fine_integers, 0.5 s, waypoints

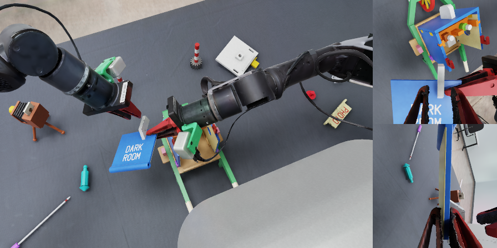R 398 55 248, 15 90 -41, 42 32 85, 5. L 437 88 282, -21 -43 -88, -40 -78 48, 20. Camera 169 79 783, 37 -16 -91, -40 -92 0
39777,5479,24751,-6773,-24590,-16445,466,43659,8772,28158,25813,-6144,-1459,2037

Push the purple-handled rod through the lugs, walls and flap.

36564,5683,27451,-6056,-23805,-17061,0,45514,20167,21510,21764,-8131,229,3308
